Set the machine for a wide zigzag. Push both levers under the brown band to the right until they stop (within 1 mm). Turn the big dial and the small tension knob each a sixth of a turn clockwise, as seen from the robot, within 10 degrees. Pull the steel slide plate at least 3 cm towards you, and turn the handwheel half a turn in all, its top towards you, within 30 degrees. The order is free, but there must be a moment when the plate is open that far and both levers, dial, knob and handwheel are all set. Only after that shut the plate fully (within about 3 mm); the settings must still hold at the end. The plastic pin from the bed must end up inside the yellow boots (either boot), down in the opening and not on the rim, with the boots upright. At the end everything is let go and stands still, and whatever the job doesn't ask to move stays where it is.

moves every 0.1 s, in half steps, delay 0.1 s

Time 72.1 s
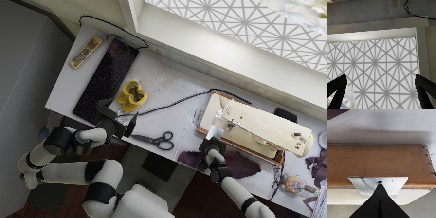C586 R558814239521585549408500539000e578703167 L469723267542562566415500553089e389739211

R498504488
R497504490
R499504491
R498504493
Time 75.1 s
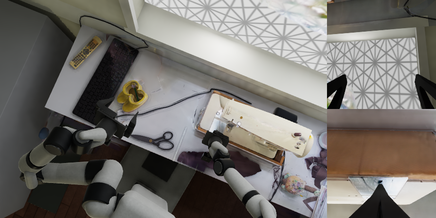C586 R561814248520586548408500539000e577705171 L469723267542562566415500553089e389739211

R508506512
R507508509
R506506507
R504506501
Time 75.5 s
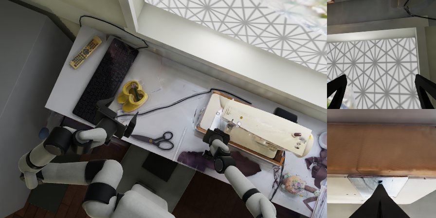C586 R562814249520586548408500539000e577705172 L469723267542562566415500553089e389739211

R504508501
R504506501
R504506501
R504506501
R504506501
R504506501
R504508501
R504506501
R504506501
R504506501
R504508501
R506502502
R505494504
R505490504
R503484508
R507472509
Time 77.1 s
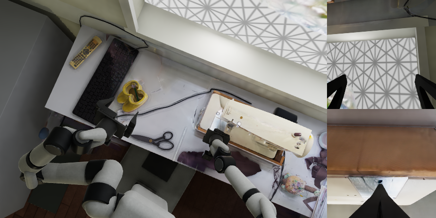C586 R561814248519587546408500539000e577704171 L469723267542562566415500553089e389739211

R506460511
R507448505508502497540
R508438501512502496540
R510434480512502496540
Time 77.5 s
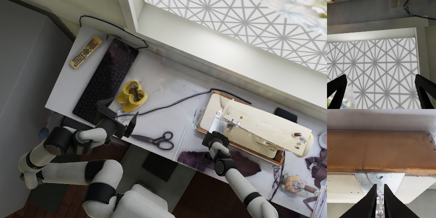C586 R560810243518588544408500539029e577699167 L469723267542562566415500553089e389739211

R512426470516502493540
R513420468518502492540
R513420468518502492533
R514424475516502493517
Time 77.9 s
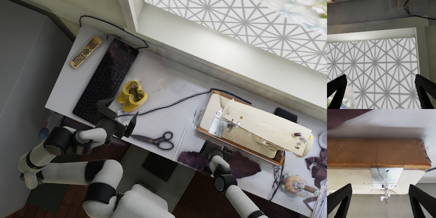C586 R559800230520586547408500539084e576691155 L469723267542562566415500553089e389739211

R511430483516500493506
R511444500516500493500e491484441
R509456506513500494500e495496453
R511470515510500496500
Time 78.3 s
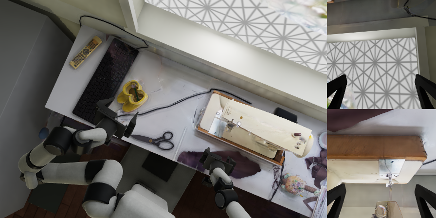C586 R559792223522584550408500540089e574686144 L469723267542562566415500553089e389739211

R511478522508500497500
R509480525508498497500
R509480525508498497500
R510478528509498495500
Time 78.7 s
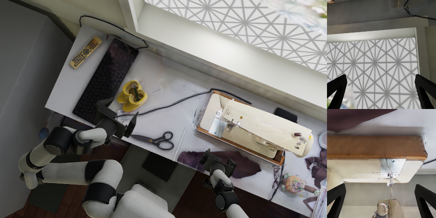C586 R559792222522584550408500540089e574686142 L469723267542562566415500553089e389739211

R510478528510498496500
R507484520508500497500
R504490512
R504492510
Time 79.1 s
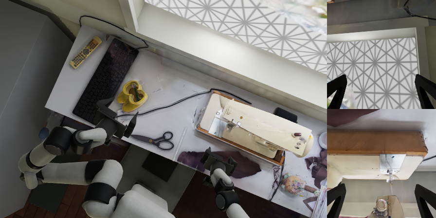C586 R560790225523582552408500540089e574686142 L469723267542562566415500553089e389739211

R502496505
hold
hold
hold
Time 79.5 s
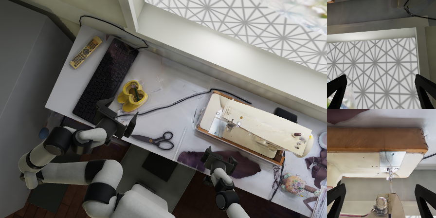C586 R560790225523582553408500540089e574686142 L469723267542562566415500553089e389739211

hold
R501508509499500502460
R502516518497500501460
R501530530496498500460
R495542535494500504460
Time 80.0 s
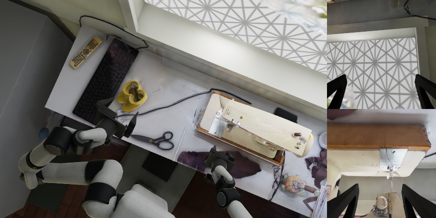C586 R561792229523582553408501539039e575688146 L469723267542562566415500553089e389739211

R494550543494500504461
R492554548492500503477
R491542533494500504500
R489540532494498504500
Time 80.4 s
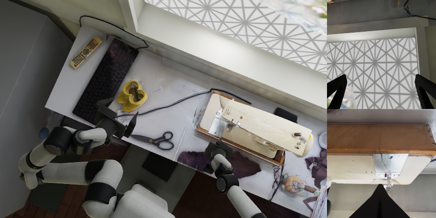C586 R561800239522583551408500540000e578695157 L469723267542562566415500553089e389739211

R494548532491500505500
R493534528494498504500
R488528515494498504500
R495534513
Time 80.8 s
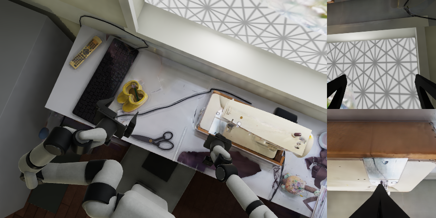C586 R562807244521585548408501540000e578700164 L469723267542562566415500553089e389739211

R495524513
R491520505
R496522505
R498522506
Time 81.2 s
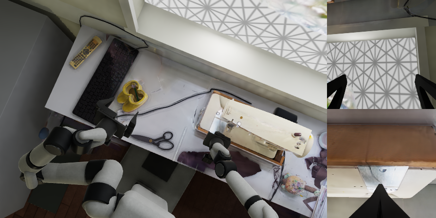C586 R562811246522586547409501541000e578703167 L469723267542562566415500553089e389739211

R495518502
R490514503
R495512502
R497508503
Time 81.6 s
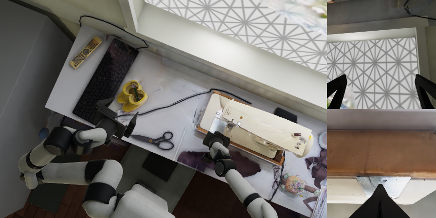C586 R562814246521586546409501540000e578705168 L469723267542562566415500553089e389739211

R496506505
R496508505
R496508505
R494510504
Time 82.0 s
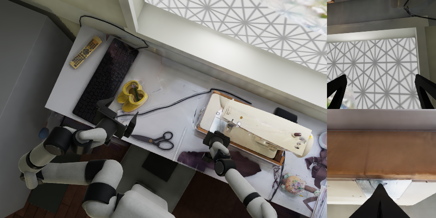C586 R562814247521586546409501541000e578706168 L469723267542562566415500553089e389739211

R494512504
R496512505
R496512509
R497512507
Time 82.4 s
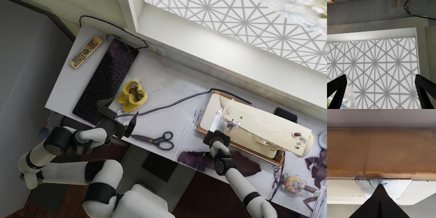C586 R562814247521586547408500540000e578706169 L469723267542562566415500553089e389739211

R500500500500500500500
R500500500
hold
hold
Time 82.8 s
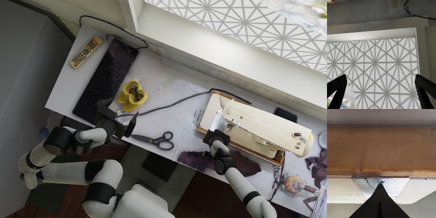C586 R562814248521586547408500540000e578706169 L469723267542562566415500553089e389739211

hold
R503500503
R506500507
R506498507
R500494511
R496490509
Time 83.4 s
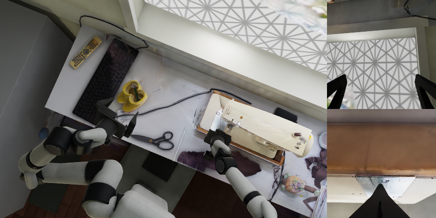C586 R564814249522585547409501541000e578706169 L469723267542562566415500553089e389739211

R496486505
R497490503
R496494500
R494500500
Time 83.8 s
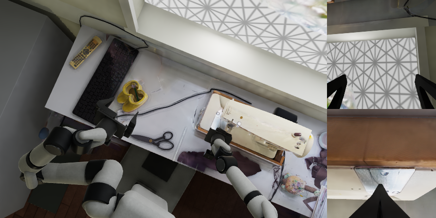C586 R564812250522585548409501540000e578706169 L469723267542562566415500553089e389739211

R494500500
R494500498
R494500498
R496498500
R497498501
